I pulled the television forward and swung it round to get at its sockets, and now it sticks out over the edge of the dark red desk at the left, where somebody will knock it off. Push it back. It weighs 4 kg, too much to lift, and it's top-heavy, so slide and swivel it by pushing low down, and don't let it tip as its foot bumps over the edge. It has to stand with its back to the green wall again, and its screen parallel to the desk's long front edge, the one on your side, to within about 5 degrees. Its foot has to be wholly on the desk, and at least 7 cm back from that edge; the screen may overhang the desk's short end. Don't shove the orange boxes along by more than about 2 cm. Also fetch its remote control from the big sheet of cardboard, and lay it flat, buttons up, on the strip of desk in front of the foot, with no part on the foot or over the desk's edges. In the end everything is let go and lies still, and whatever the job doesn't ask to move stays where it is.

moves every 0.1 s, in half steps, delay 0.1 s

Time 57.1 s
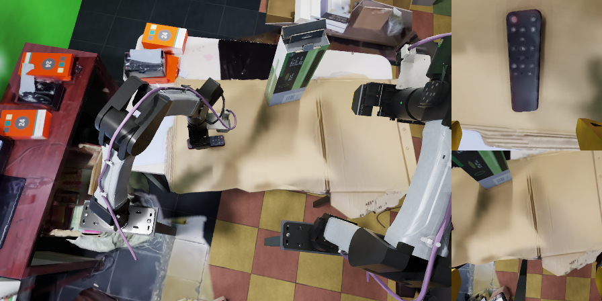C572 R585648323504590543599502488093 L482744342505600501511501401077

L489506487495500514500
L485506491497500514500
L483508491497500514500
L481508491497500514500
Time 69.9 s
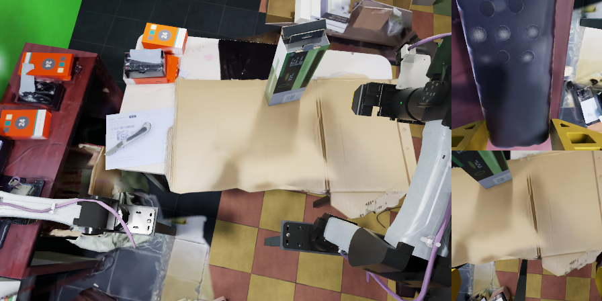C572 R585648323504590543599502488093 L329777278504600501598496483039

L475512492498500506490
L477510491498498506490
L477508491498498506490
L478504493498498506490
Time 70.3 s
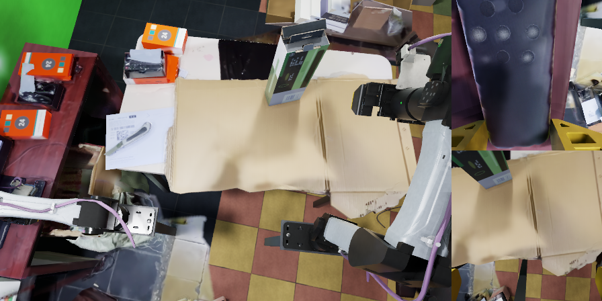C572 R585648323504590543599502488093 L329779278504600501598496483039

L475500492498498506490
L475498492498498506490
L475498492498498506490
L479500491
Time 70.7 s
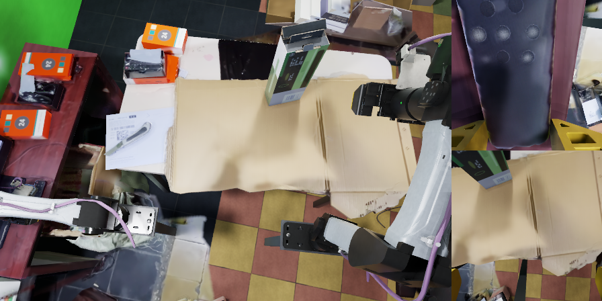C572 R585648323504590543599502488093 L329779278503600501598497483039

L484500493
L490500495
L496500498
hold
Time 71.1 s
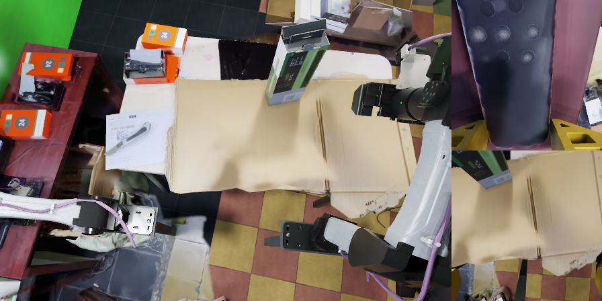C572 R585648323504590543599502488093 L327779277501600500599499484039

hold
hold
L500500500500500500526
L500500502502500500526
L500500500500500500517
